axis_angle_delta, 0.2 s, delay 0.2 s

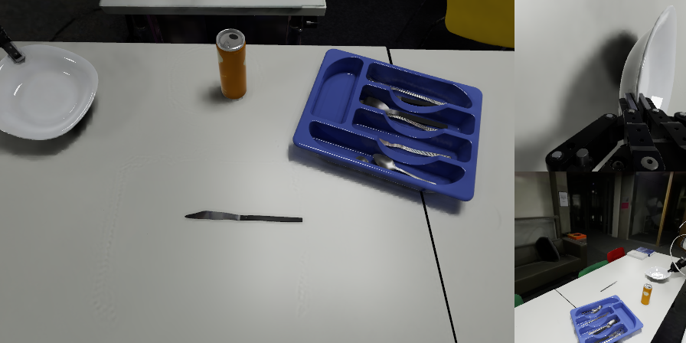R 399 -400 82, 51 55 -66, 48 46 75, 6. Camera 927 94 596, -45 1 -89, 0 100 1

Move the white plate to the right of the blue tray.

position: -3.9 0.3 -1.9; rotation: 0.16 -0.44 -0.89 9.0; gripper: 0.0
